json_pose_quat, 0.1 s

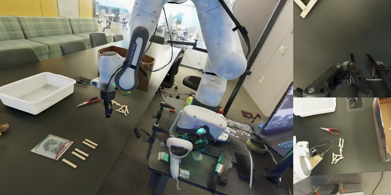R 463 122 74, -1 0 -100, -71 70 1, 22. Camera 89 662 599, 25 -82 -51, -91 -38 16
{"arm": {"position": [0.463, 0.122, 0.074], "rotation": [0.006, 0.386, -0.923, 0.000], "gripper": 0.022}}

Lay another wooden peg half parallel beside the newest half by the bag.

{"arm": {"position": [0.468, 0.086, 0.080], "rotation": [0.002, 0.445, -0.895, 0.000], "gripper": 0.021}}
